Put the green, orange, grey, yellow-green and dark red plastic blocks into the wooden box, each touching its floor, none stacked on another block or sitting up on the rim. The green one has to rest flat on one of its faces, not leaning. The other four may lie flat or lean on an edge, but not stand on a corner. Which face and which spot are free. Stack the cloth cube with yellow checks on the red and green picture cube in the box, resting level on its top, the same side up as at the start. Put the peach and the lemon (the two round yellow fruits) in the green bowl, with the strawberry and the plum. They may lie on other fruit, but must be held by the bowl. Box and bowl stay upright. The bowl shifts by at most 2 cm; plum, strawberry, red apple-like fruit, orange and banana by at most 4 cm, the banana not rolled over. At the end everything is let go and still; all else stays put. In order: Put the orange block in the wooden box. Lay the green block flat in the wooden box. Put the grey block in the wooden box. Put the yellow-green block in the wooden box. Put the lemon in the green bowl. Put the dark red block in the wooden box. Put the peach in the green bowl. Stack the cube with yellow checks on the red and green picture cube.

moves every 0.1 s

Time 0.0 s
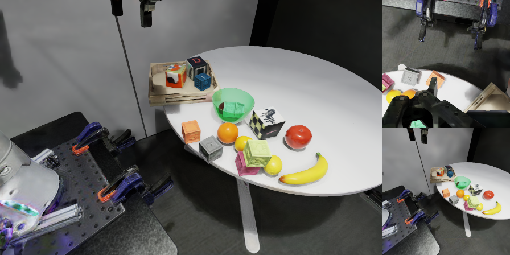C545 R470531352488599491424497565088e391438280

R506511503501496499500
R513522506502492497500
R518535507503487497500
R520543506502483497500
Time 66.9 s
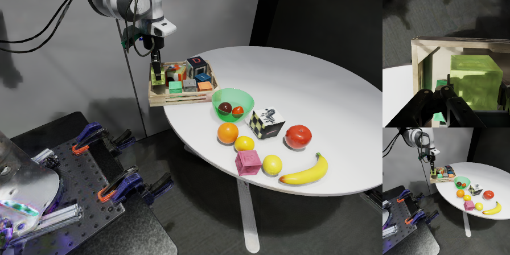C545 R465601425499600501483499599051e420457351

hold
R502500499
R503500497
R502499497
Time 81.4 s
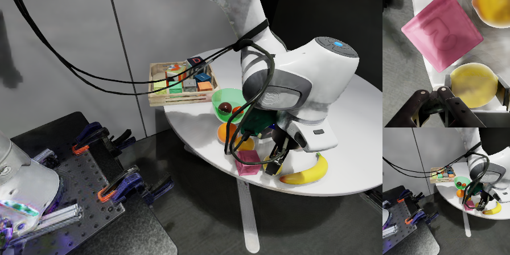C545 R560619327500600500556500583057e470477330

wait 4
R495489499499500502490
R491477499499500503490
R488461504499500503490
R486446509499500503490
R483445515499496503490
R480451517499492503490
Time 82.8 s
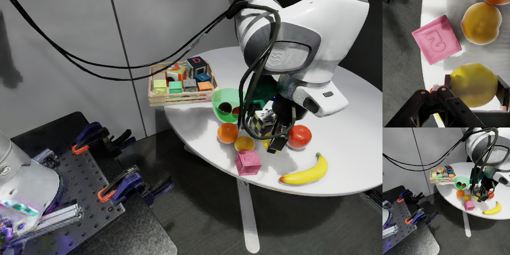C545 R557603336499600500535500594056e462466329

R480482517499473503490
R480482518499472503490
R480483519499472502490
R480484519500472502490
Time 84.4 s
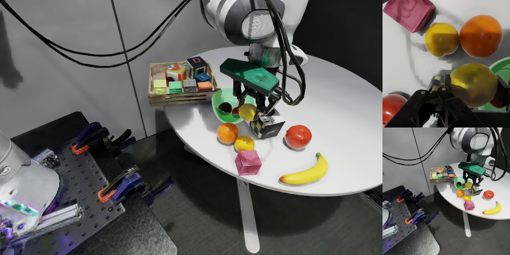C545 R544597362498600500430498571056e457461329

R485487515499472501490
R485487515499473501490
R485488514499473501490
R486489514499472500490
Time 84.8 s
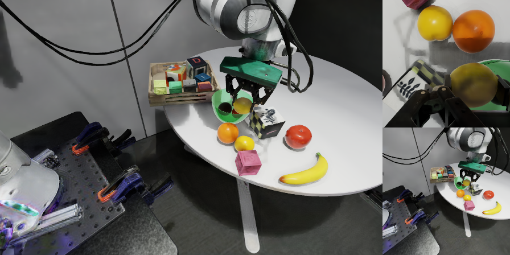C545 R541597368497600500413498549056e456460329

R487491514499472500490
R488493514499472500490
R492496516499476498490
R496498517500480497490
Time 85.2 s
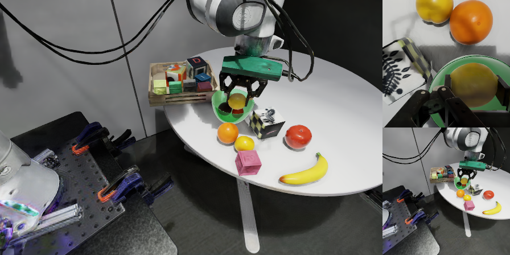C545 R537597375497600501403497524056e456460330

R500498512499487497490
R500504507499492498490
R501509503498496498490
R502512502498498498490
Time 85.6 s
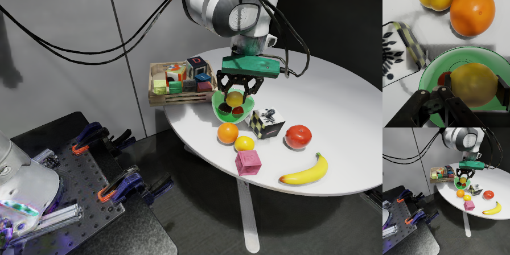C545 R536598378498600501401498517056e456461330

R502512502
R502510502
R503508503
R503507503
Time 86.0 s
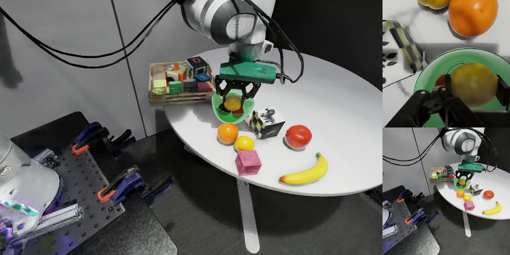C545 R535602378498600501401498516056e457463332

R504506504
R504505504
R505502503
R505500502
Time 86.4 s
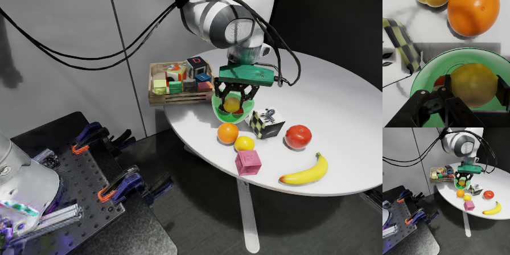C545 R535604379498600501401498516056e458464332

R505498502
R505497502
R505497502
R505497501
R504498501
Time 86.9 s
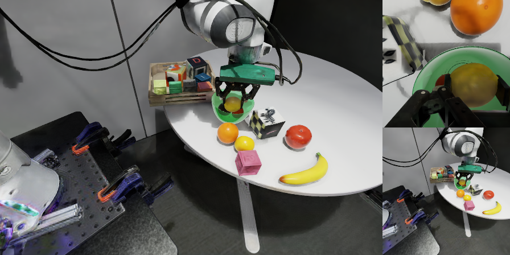C545 R536604379499600501401499515056e458464332

R502499500
hold
hold
R500500498
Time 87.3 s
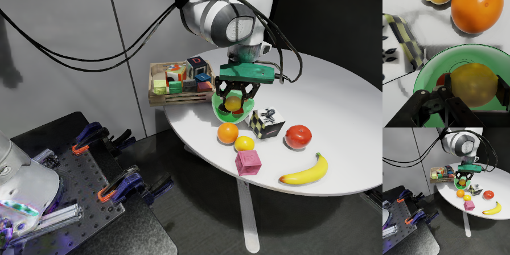C545 R536604380500600500401500515056e458464333

R500500498
hold
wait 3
R502502500501494500490
R505505501501488499490
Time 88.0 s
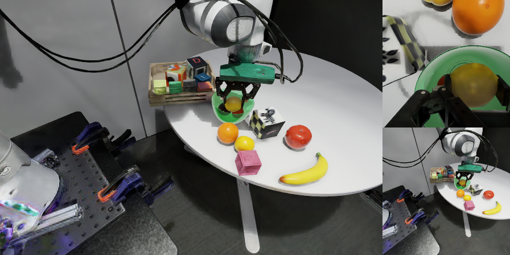C545 R537604379500600499401500514056e458464333

R508508503502487498490
R511512505503488497490
R510515505503492498490
R507516504503494499490
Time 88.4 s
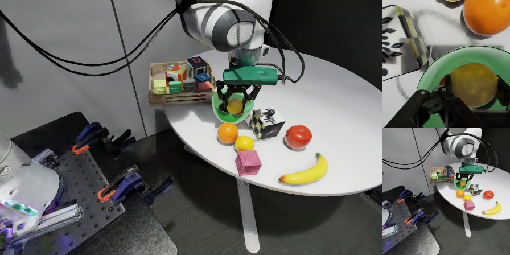C545 R538607379502600499400502506056e459466334

R505514503503496500490
R502511502502496500490
R500509502502497501490
R498508501502497501490
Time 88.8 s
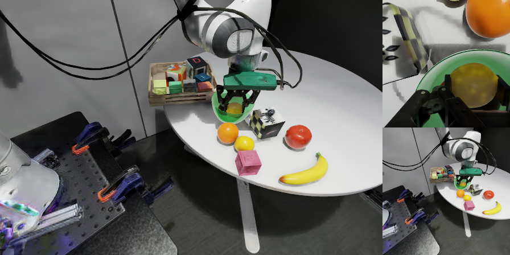C545 R538611379502600499400502505056e461468335

R498508501501497502490
R497508500501497502490
R498505501502497502490
R499503501502497501490
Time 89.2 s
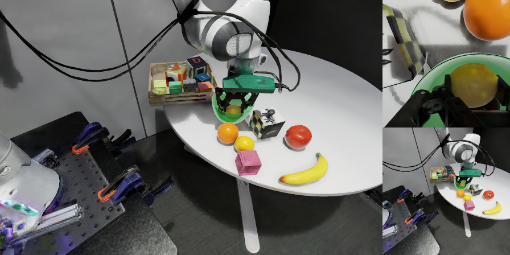C545 R537613378501600498400501505056e461469335

R500501502502497501490
R500500502502497501490
R500500502502497501514
R500500502502497501509
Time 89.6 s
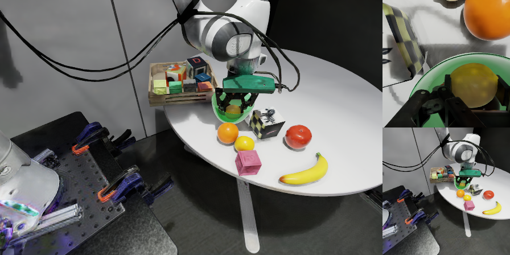C545 R537613379500600498400500504060e462469335

R500500501502498501509
hold
hold
hold
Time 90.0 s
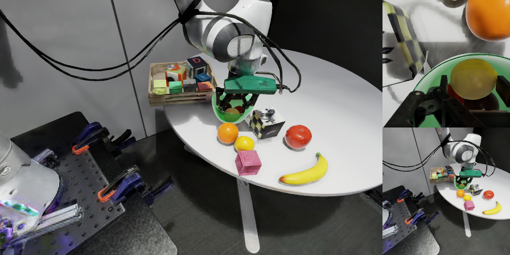C545 R537613379500600500400500502065e462469334

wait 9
R497490498499500501500
R494479496498500502500
R494464490
R495450484
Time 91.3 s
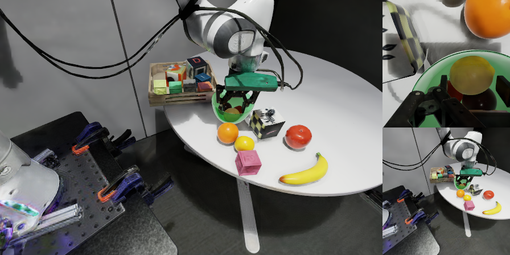C545 R538609379499600500400499502065e461467332

R497451470499499501500
R497458456
R494471454499498501500
R496485450500497500500
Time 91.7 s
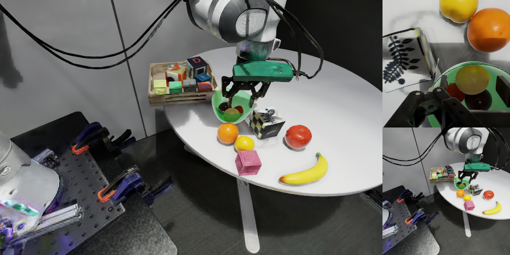C545 R540598370500600500400500502065e458461327

R499494450500496498500
R502499455501496497500
R501502454501496497500
R498504453500496498500
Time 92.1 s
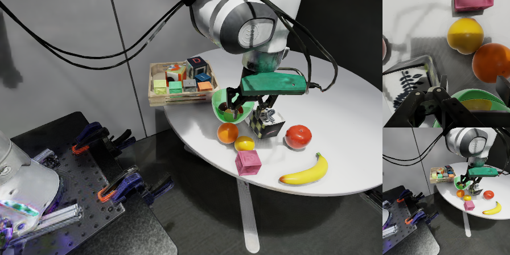C545 R543599357501600501400502498065e459459322

R496504453500496499500
R496504452500496500500
R496504454500496500500
R496503458500496499500
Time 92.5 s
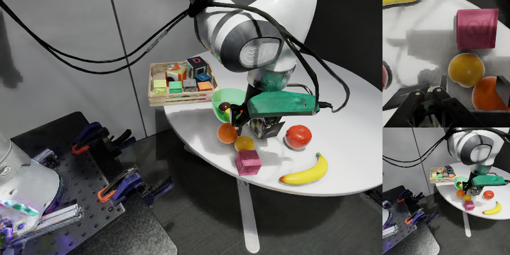C545 R544603343501600500400501495065e461458317

R496501468500497499500
R494502475500498500506
R492503481500498500506
R492503484
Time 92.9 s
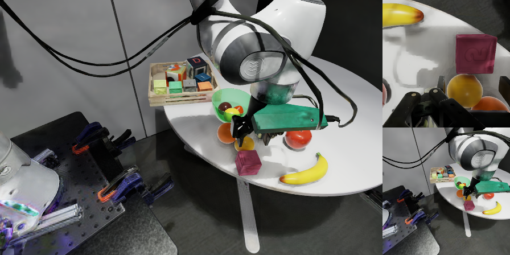C545 R544605335501600500400501493071e462458315

R493504485
R494503487500499501500
R495503488
R495503489
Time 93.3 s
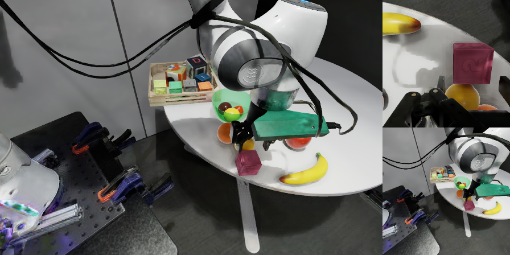C545 R543606332501600500400501492071e462458313

R495505489
R495505490
R496504493500499501505
R496502495500499500505
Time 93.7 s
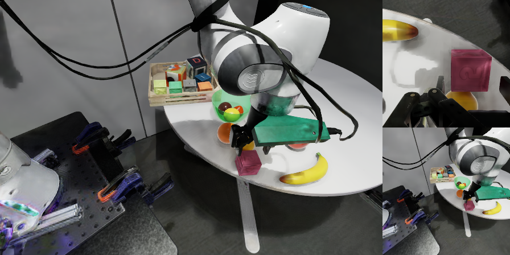C545 R542607329500600500400500492075e463459313

R497501497
R497500498
R497500498
R497500498
R497500498
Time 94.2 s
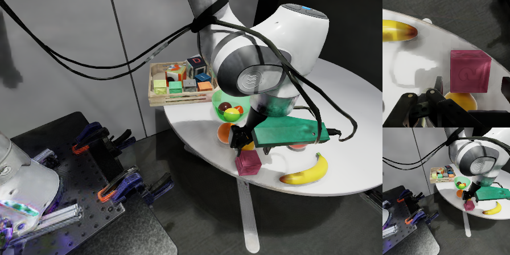C545 R542607329500600500400500491077e463459313

R498500498
R498499499
R499498500
R499498500
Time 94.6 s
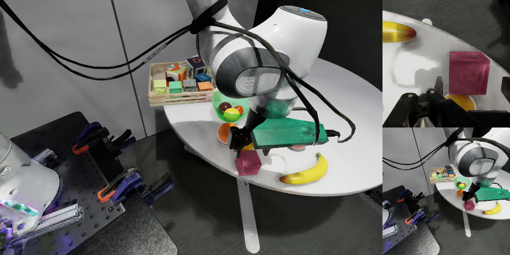C545 R542608329500600500400500491077e463459312

R500498501
R500498501
R499498501
R499498501
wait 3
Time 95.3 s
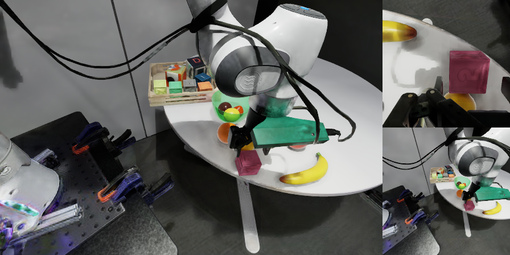C545 R542607329500600500400500491077e463459312

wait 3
R504506501500500499500
R509512502501499497500
R509519501
R507527501
R501532499500500501500
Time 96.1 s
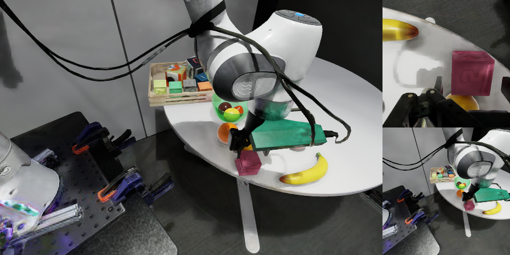C545 R542610329502600501400502490077e464460313

R498535498499500503500
R500527499
R505519501
R509512502
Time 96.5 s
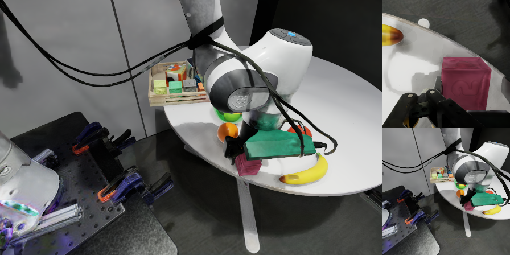C545 R539616328499600500400499490077e467463313

R510508502
R509507502
R509507502
R507507502500500500460
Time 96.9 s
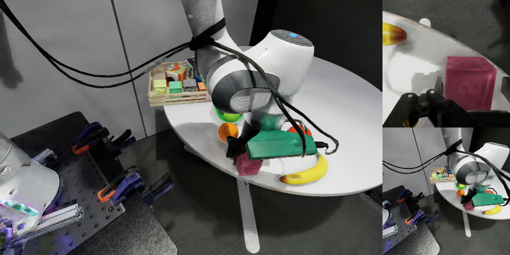C545 R541617329500600500400500490075e467464313

R505506501500500500460
R503504501500500500460
R501501500500500500460
R500499500500500500460
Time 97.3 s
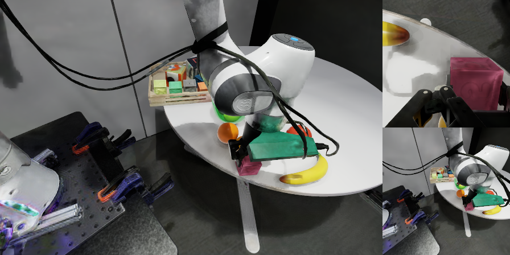C545 R542618329500600500400500490052e468465314

R500499500500500500460
R500499500500500500460
R500499500500500500460
hold
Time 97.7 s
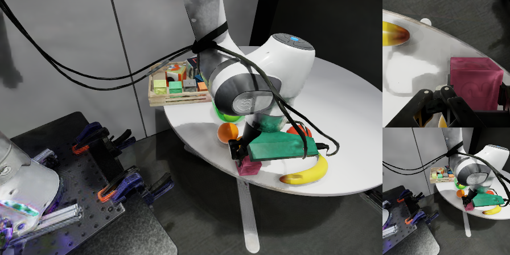C545 R542618329500600500400500490051e468465314

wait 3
R496488499500500501490
R493476498500500502490
R492458499
R491441500
R485432507
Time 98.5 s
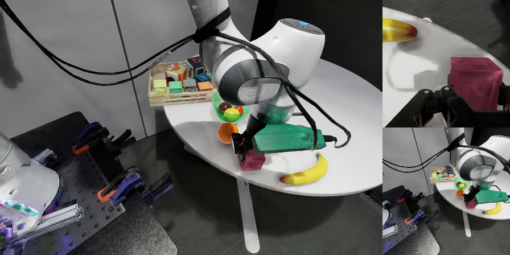C545 R543610330499600500400499490050e465461313

R478429513
R468443523499497502490
R461457530498495502490
R459470533498494502490
